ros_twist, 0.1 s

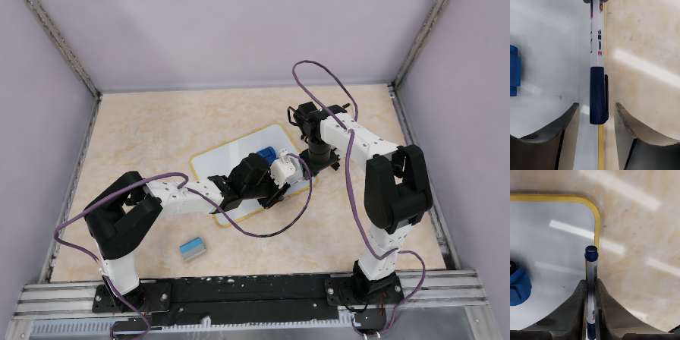R 318 -190 79, 6 -16 -99, -90 -43 2, 9. L 273 -97 56, 33 -73 -60, -90 -43 1, 31. Camera -115 -33 874, 50 0 -87, -3 -100 -2

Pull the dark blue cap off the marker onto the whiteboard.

right_twist: {linear: {x: 0.000, y: 0.000, z: 0.000}, angular: {x: 0.00, y: 0.00, z: 0.00}}
right_gripper: {position: 0.000}
left_twist: {linear: {x: -0.002, y: 0.006, z: -0.008}, angular: {x: 0.00, y: 0.00, z: 0.00}}
left_gripper: {position: 0.030}
